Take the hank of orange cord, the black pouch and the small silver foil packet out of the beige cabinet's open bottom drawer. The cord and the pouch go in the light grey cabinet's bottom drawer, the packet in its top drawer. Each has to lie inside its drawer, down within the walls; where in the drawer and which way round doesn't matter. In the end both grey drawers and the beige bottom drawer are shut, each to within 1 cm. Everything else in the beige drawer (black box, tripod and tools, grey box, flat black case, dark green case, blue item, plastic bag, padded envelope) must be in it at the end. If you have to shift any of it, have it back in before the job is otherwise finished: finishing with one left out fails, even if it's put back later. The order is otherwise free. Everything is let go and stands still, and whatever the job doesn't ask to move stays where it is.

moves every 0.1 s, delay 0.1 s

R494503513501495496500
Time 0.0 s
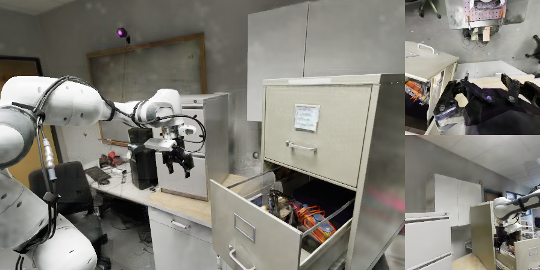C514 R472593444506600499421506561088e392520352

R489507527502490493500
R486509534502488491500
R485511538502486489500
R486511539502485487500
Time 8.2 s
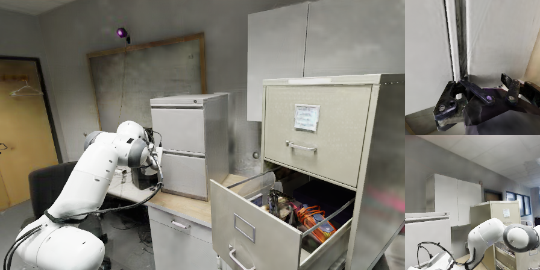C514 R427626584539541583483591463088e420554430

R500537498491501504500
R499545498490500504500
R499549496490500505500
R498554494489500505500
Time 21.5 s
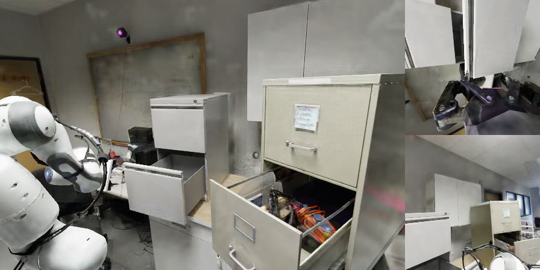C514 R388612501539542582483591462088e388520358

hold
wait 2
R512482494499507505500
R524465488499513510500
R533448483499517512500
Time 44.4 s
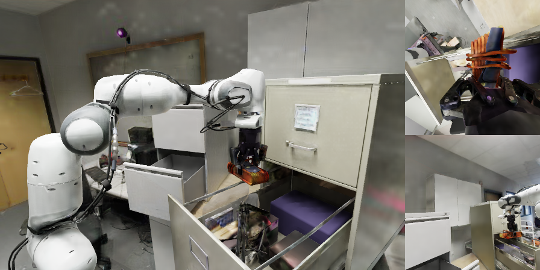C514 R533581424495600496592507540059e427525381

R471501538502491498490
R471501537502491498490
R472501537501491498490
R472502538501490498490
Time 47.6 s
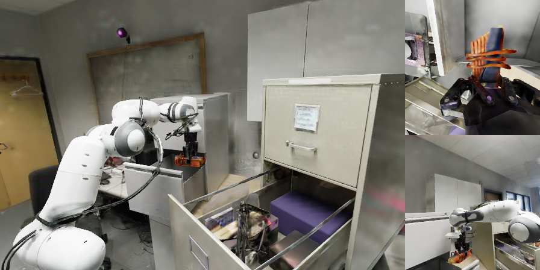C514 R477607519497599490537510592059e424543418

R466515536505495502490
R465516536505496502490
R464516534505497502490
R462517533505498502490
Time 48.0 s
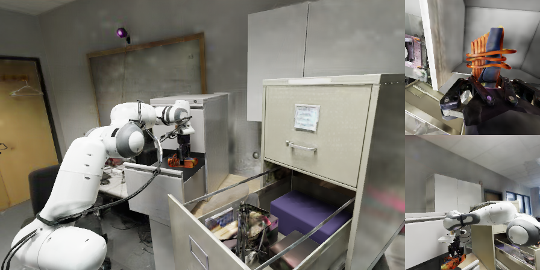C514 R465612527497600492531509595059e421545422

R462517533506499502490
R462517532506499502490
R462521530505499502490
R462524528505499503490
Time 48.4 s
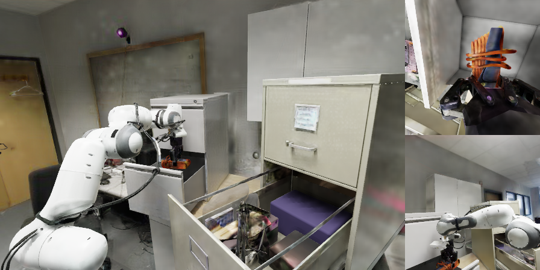C514 R454617535497600494528506596059e417547425

R463525527504499503490
R467531525504499503490
R471535524503500502490
R474538523502500502490
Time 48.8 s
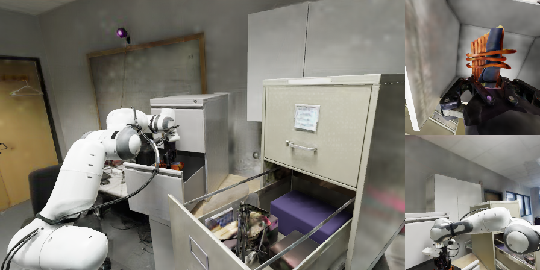C514 R444626541497600495526506596059e415551428

R480543519
R485546518501501502490
R489547516500501502490
R492548514
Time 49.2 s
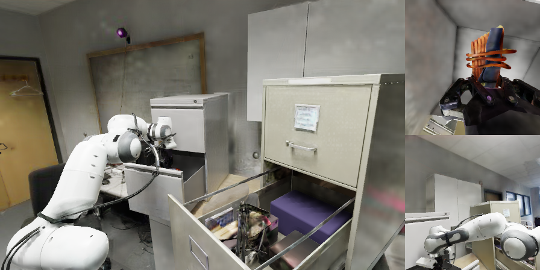C514 R440638544497600493525508597059e414555432

R493548515500501502490
R494547515500501502490
R495547515500502502490
R495544516500502502490
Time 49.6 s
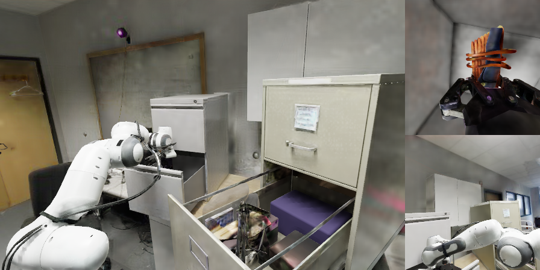C514 R438654544497599489525512596059e414562436

R496540516
R496532516
R497526515502502502490
R497521514502502502490
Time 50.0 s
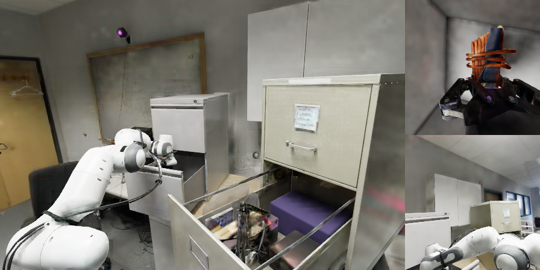C514 R438664545497599487525513596059e414568439

R497517513503501502490
R497513513503501502490
R497511512503501502490
R497510512503501502490
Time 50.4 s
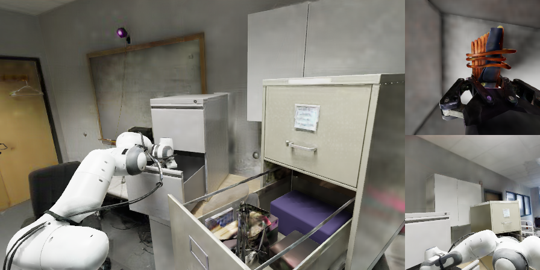C514 R438668545497599487525513596059e415571440

R497510511503502502490
R497512511503502502490
R497512511503502502490
R497510511503501502490
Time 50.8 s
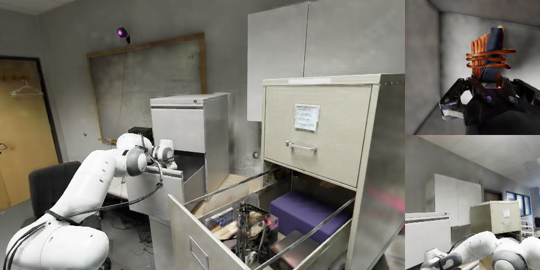C514 R438670546497599487525513596059e415572440

R497506511503501502490
R497504511503501502523
R497502510503501502523
R497502510503501502523
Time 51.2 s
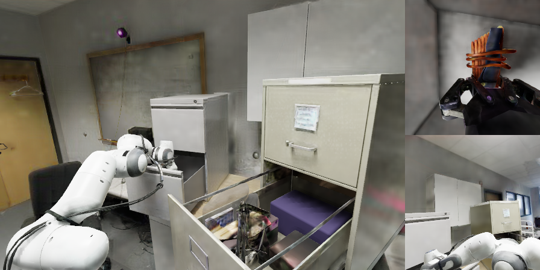C514 R438671546497599487525513596070e415573441

R497503510503501502516
R497504507502502502507
R498507504
R499507502
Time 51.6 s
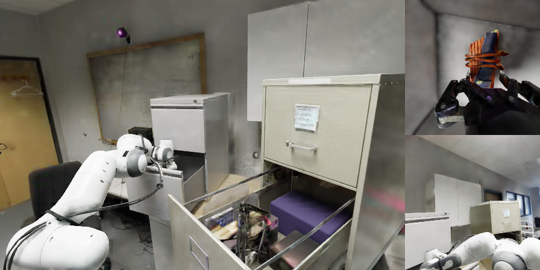C514 R437670548496599489525511596082e415573441

R500505501
R501502501
hold
hold
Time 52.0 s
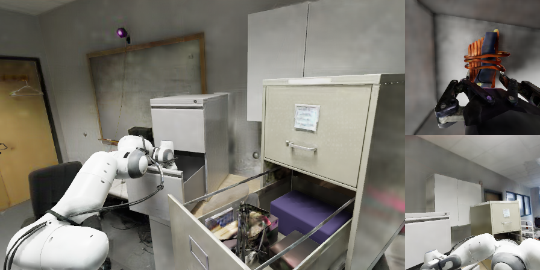C514 R437672548495599489526511596081e415574441

hold
hold
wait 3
R499476499
R499452498
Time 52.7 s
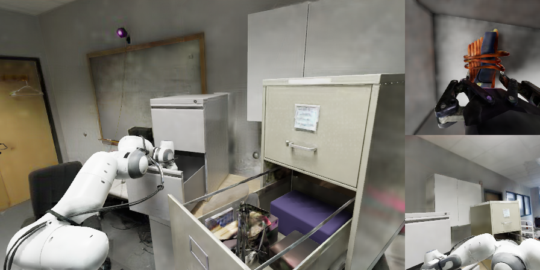C514 R438670549495599491526510596081e415573441

R499430496
R498415490
R498411485497500500500
R499414483496500500500
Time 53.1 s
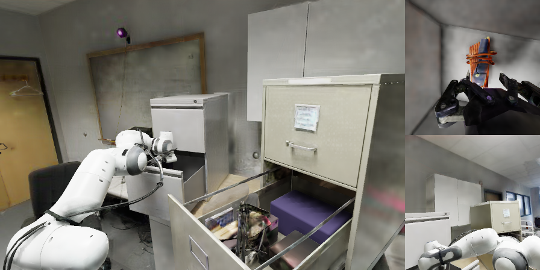C514 R437647551495600493526508596081e415567438

R508422477496501500500
R517429474496503500500
R526444470495505500500
R530456468495506500500
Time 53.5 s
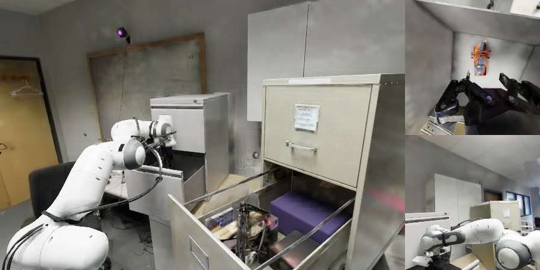C514 R441628548495600494528508596081e416562435

R533468466495506500493
R534475465496507500493
R534478463496507500491
R532479460495508500500
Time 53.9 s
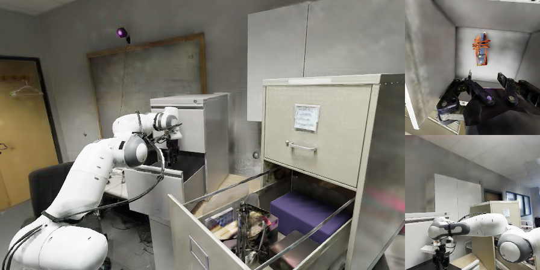C514 R452619543495600494535507593074e420557432

R531479458495508501494
R530479457495508502500
R530479457495508502495
R530479457495508502500
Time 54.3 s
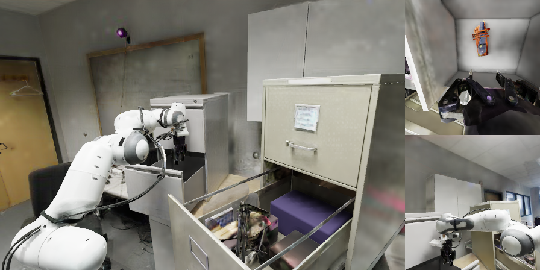C514 R464613535495600494542508590067e423553428

R529479457496508502495
R528479457496508502500
R527479456496508503494
R526480454496509503500
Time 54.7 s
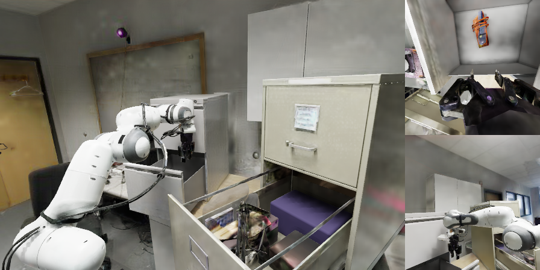C514 R475607527495600494549508587062e426550424

R525481453496509503494
R523482451496510503500
R520482449496511503495
R518483447496511503500
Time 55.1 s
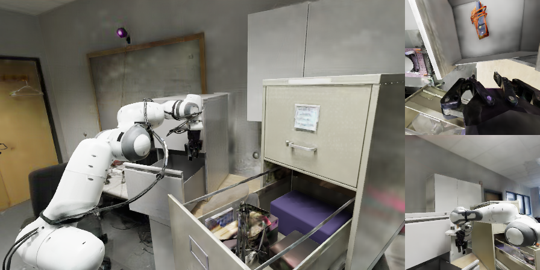C514 R486602518494600494557508582055e428546419

R515484444496512503494
R513485442497513504500
R511486442497513504500
R510487441497513504500
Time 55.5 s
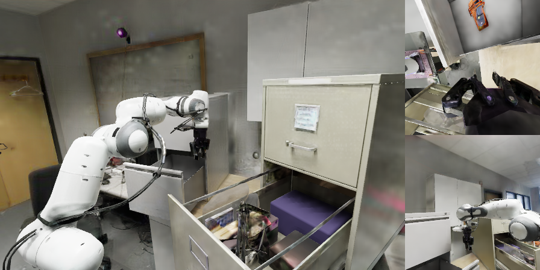C514 R495597505493600494568509573049e429540412

R509488440497513504500
R507490441498513504500
R506490441498513504493
R506490441499514503493
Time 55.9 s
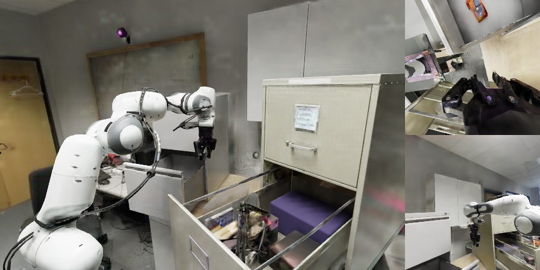C514 R500593493492599494575510565048e428535406

R507490442499513503494
R507491442499513503500
R508491443499513503500
R508492444499513503500
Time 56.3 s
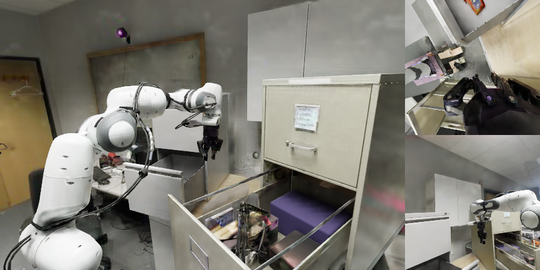C514 R505589480490599495583511555042e427531399

R509493444499514502493
R509493443499514502493
R508493444499513502495
R509494444499513502500
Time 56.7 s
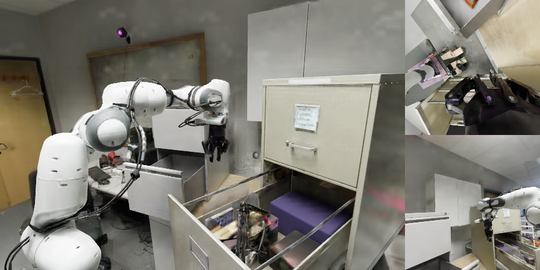C514 R511586467489599497590511543034e426528393

R511495444498514503500
R511497444498514503500
R512498444498514503500
R512499445498514503500
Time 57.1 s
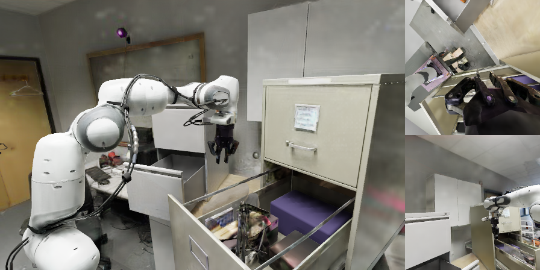C514 R518584454489599499595511530034e426526388

R511500446498514503500
R511501447498515504500
R512502448498515504500
R512503449498515504500
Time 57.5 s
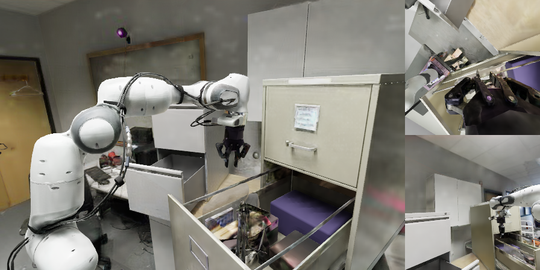C514 R526583441490599500598510516034e428526385

R513504450499515504500
R514505452499515505500
R515506454500515505500
R516507455500515505500
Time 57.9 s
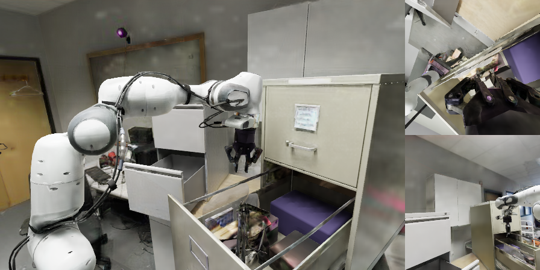C514 R533583427489599501599510501034e429526383

R519506456499516505500
R520505458499515504500
R522507459499515504500
R522509460499516504500
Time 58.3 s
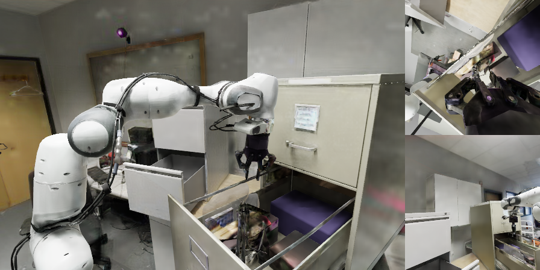C514 R541585415489599503598511486034e433527382

R521511461499516504500
R517521465499514504500
R514530470499512504500
R512536476500511503500
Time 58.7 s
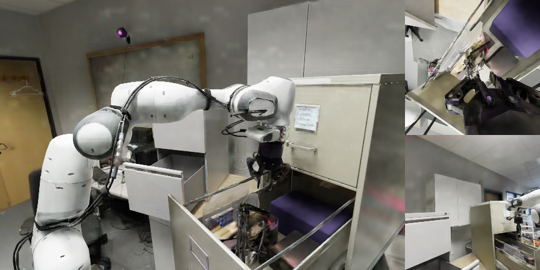C514 R547589404488599504595513472034e437530382

R508543483500509502500
R502548488500507502500
R496547492501505502500
R493536494501504502500
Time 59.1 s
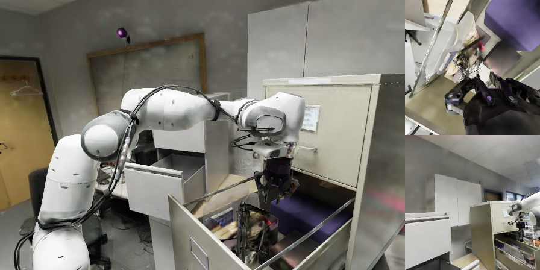C514 R552602401488599503593513466034e440531383

R491530495502503502500
R490525496502502502500
R490523496502502501500
R490522497
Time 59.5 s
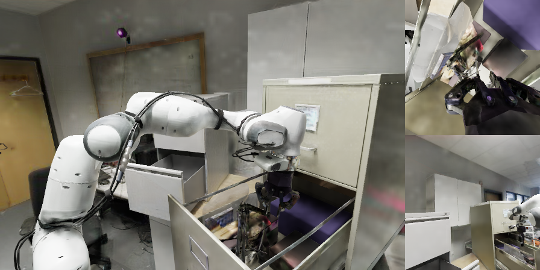C514 R552610401487599504592513464034e441532384

R490519497
R489517498
R490515498
R490514498
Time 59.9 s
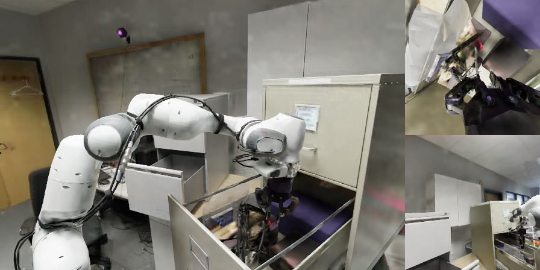C514 R552614400488599504592513464034e441532384

R490514497501502502500
R490513497
R491511498
R491508498
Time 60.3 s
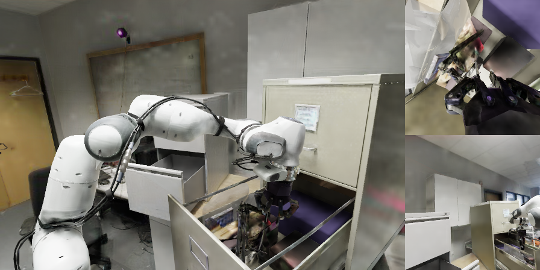C514 R552616400487599504592513463034e441532384

R491506498
R491505498
R491505498
R491505498
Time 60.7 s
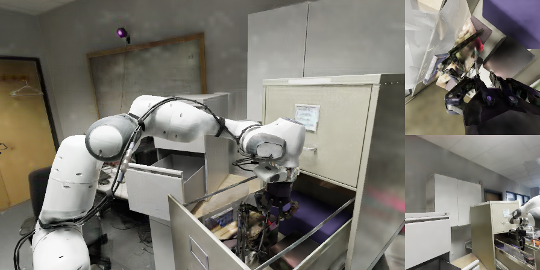C514 R551617401487599504592514463034e441532384

R492504497
R493501498
R494498498
R496496499
